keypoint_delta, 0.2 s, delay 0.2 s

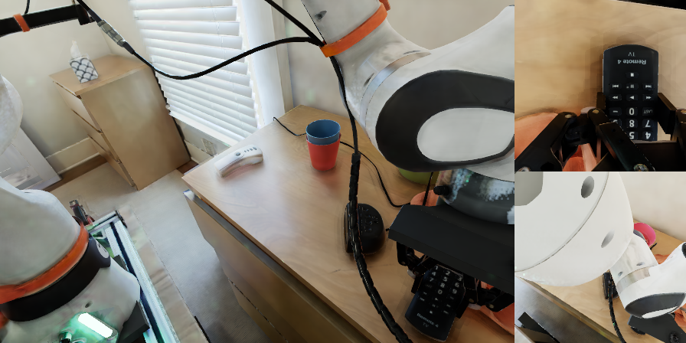R 180 416 199, -12 98 -13, -74 0 68, 50. Camera 441, -11 61 78, 98 18 0

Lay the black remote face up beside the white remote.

R488453496470500527529500473
